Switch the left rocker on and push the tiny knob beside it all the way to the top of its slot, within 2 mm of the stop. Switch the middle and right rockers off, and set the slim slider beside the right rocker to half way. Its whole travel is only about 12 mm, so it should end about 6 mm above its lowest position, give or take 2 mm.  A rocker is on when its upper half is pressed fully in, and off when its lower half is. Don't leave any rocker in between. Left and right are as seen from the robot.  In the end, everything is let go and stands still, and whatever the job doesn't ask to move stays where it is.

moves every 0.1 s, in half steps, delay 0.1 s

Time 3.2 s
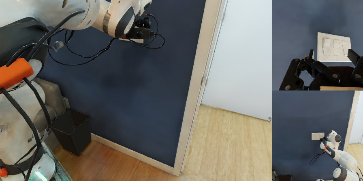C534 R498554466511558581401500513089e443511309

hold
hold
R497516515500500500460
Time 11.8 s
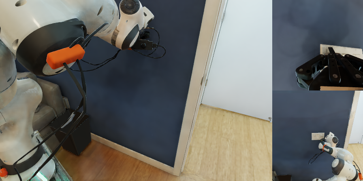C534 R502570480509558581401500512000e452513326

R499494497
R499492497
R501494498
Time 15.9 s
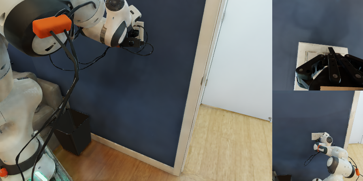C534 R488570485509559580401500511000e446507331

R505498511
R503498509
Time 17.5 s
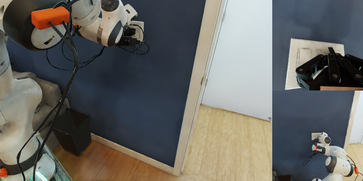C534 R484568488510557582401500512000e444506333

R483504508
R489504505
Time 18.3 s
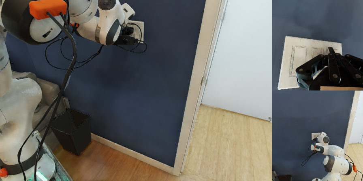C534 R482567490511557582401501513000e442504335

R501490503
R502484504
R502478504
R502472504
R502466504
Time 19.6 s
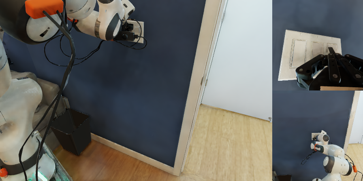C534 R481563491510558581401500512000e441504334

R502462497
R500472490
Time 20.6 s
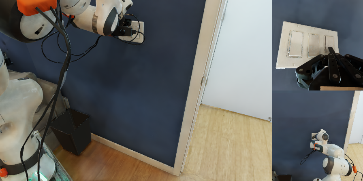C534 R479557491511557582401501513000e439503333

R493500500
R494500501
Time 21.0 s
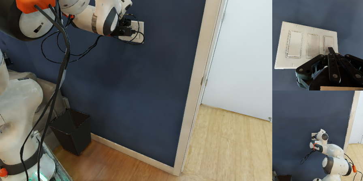C534 R479558491511557581401501513000e439502333

hold
R502498501
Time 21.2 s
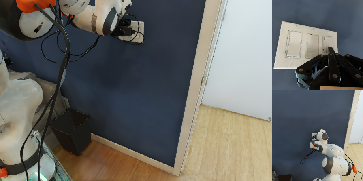C534 R478558491511557581401501513000e439502333

R502500501
hold
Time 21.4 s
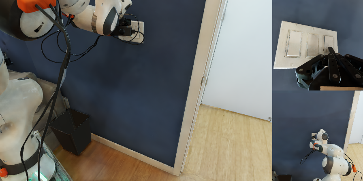C534 R479557492511557581401501513000e439502334

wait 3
R497500491
R492498483
R496492456499498502540
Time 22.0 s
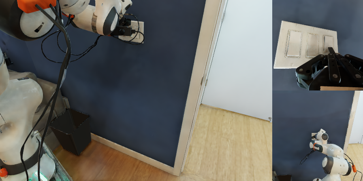C534 R479557492511557581401501513000e439502334

R500486435499498502540
R502490433499498502540
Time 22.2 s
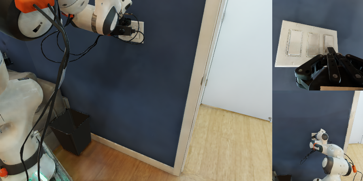C534 R479556490511557581401501513009e438502332

R504484430498496503540
R505476431499494502540
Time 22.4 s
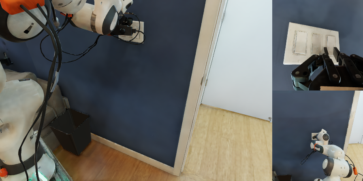C534 R481555486513557581401501515027e437502329

R506470434499492502540
R505470438499492502540
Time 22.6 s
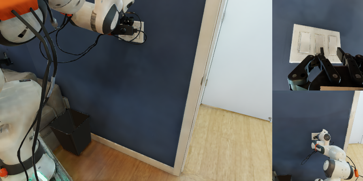C534 R483554483513557581401501516045e437502326

R500476447499492502539
R494482455500490500529
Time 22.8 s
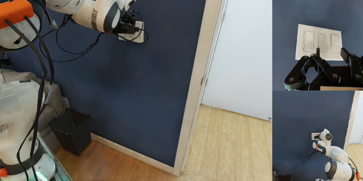C534 R485552480513557581401500516064e437503322

R487490465499490497520
R483494472499490497511
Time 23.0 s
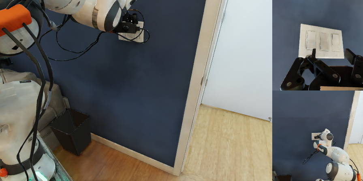C534 R485551478513557581401499516082e437504320

R482498476499490497500
R481498478498492496500
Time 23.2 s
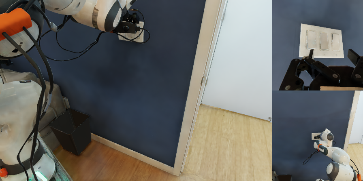C534 R485550478512557581401499516089e438505319

R484498477498492496500
R486498478498492496500
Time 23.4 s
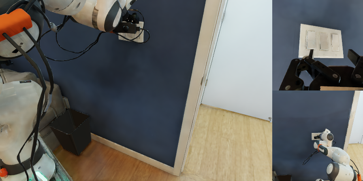C534 R485550478512557581401499515089e438505319

R489498481498492499500
R493498486
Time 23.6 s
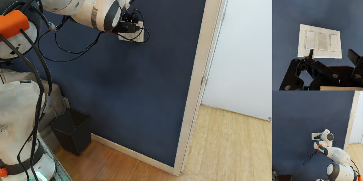C534 R484550476511557581401500514089e438505318

R494498491
R497500498
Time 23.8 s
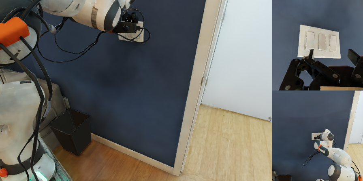C534 R484550475510558581401500512089e438506316

hold
hold
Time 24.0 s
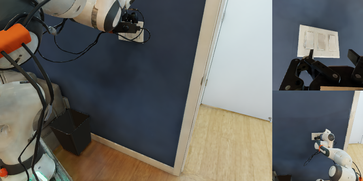C534 R483550475509557582401500511089e439507315

R502502504
R502500504
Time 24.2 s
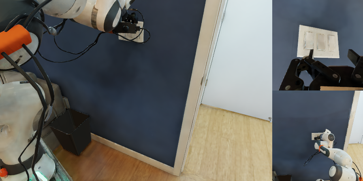C534 R483550475509557581401500511089e439507315

R502500504
R502500504
R502500504
R502500504
R502500504
R502500504
R502500504
R503498502
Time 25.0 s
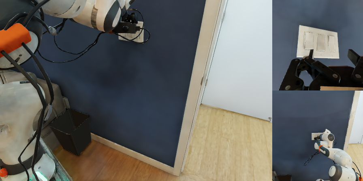C534 R483550475509558581401500511089e439507315

R503498502
R503496502
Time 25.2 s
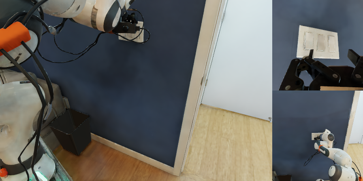C534 R483550475509558581401500511089e438506315

hold
hold
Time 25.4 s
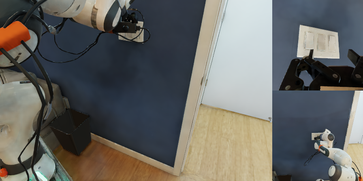C534 R483550475509558581401501511089e438506315

hold
hold
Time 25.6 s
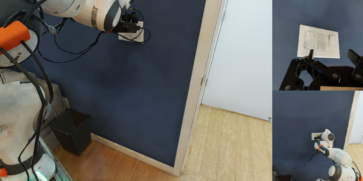C534 R483550475510558581401500511089e438506315

hold
hold
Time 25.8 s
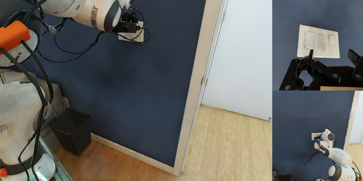C534 R483550475510558581401500512089e438506315

hold
hold
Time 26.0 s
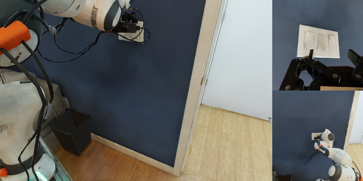C534 R483550475509558581401500512089e438506315

hold
hold
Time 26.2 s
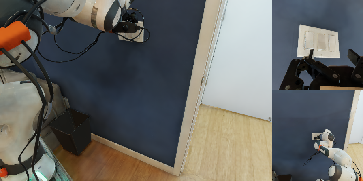C534 R483550475509558581401500512089e438506315

hold
hold
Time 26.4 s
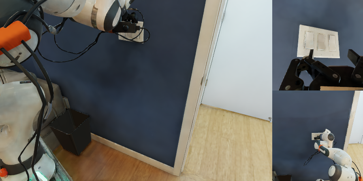C534 R483550475509558581401500512089e438506315

hold
hold
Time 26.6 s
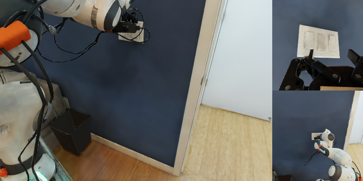C534 R483550475509558581401500512089e438506315

hold
hold
